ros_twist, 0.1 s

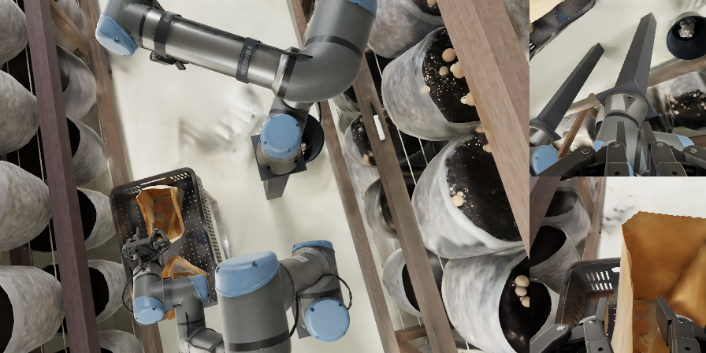R -472 102 1007, -10 75 -66, 99 5 -10, 44. L -221 476 1288, 26 -41 -88, 53 82 -22, 16. Camera -117 -30 2192, 4 18 -98, 97 -23 0

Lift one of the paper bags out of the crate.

right_twist: {linear: {x: -0.002, y: 0.006, z: -0.005}, angular: {x: 0.03, y: 0.01, z: 0.00}}
right_gripper: {position: 0.022}
left_twist: {linear: {x: 0.000, y: 0.000, z: 0.000}, angular: {x: 0.00, y: 0.00, z: 0.00}}
left_gripper: {position: 0.000}
